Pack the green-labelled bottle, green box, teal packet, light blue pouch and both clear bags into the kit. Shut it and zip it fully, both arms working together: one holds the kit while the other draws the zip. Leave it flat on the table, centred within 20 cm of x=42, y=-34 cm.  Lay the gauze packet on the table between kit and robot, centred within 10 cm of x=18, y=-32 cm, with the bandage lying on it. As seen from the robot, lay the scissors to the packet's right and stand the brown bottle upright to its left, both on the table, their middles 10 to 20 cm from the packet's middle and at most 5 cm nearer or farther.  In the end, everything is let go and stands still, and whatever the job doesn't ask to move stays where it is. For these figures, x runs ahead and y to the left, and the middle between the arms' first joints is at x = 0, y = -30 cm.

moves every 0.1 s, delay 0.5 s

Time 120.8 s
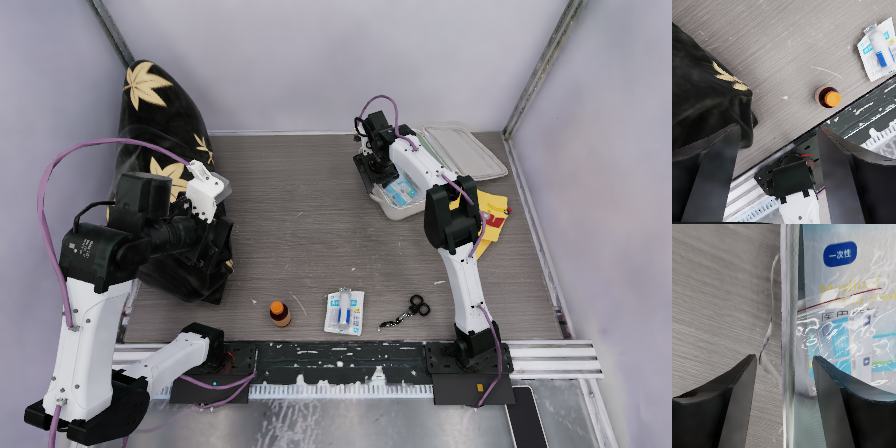C559 R523726411484593534591500542048 L439661331536577553582501443064

R502486504504501501465
R501488502503501501492
R500491501503500500493
R500492501503500500493
R500492502503500500493
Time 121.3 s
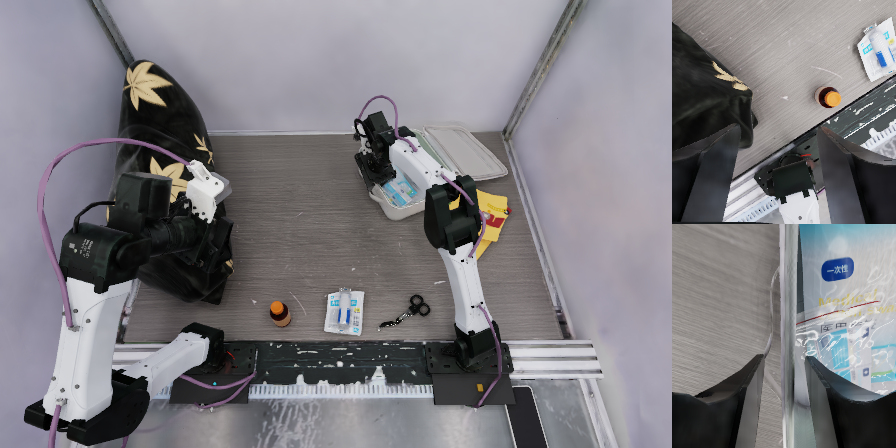C559 R523725414484591538591499541008 L439661331536577553582501443064

R500493504
R500494505
R500495505
R500496505
R500496504
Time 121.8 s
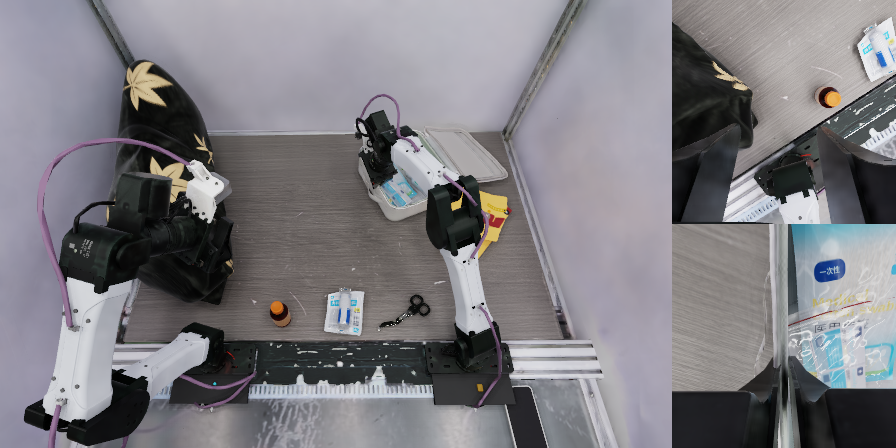C559 R523724413484591538592500539008 L439661331536577553582501443064

R501497503
R501497503
R501498502
R501499501
R502499501
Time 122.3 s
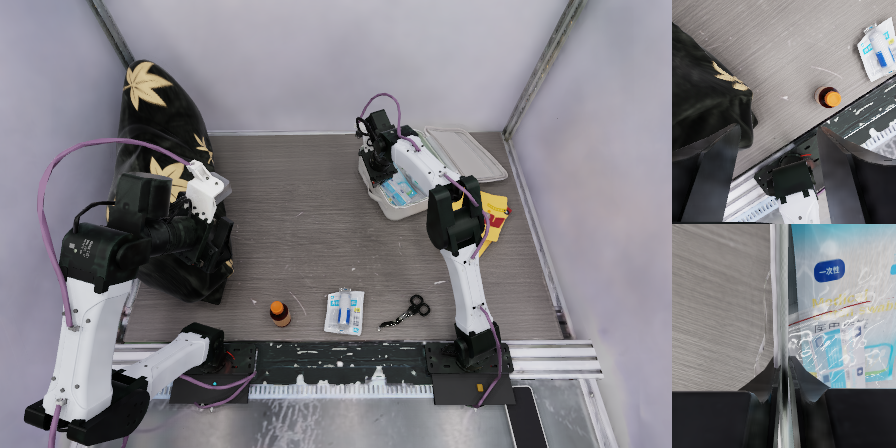C559 R523723413483590540592500539008 L439661331536577553582501443064

R502500501
R502500501
hold
hold
R496500491500496500493
